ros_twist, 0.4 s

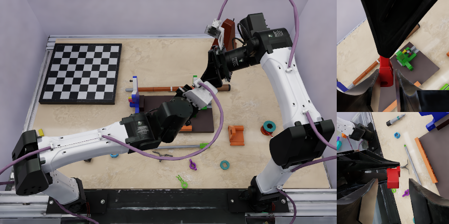R 280 -101 310, -1 91 -42, 76 -26 -59, 46. L 257 -67 272, 84 -46 -29, -54 -76 -37, 20. Camera -165 -13 957, 48 1 -88, 0 -100 -1

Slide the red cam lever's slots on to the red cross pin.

right_twist: {linear: {x: 0.002, y: 0.000, z: 0.000}, angular: {x: 0.00, y: 0.00, z: 0.00}}
right_gripper: {position: 0.046}
left_twist: {linear: {x: 0.000, y: 0.000, z: 0.000}, angular: {x: 0.00, y: 0.00, z: 0.00}}
left_gripper: {position: 0.007}
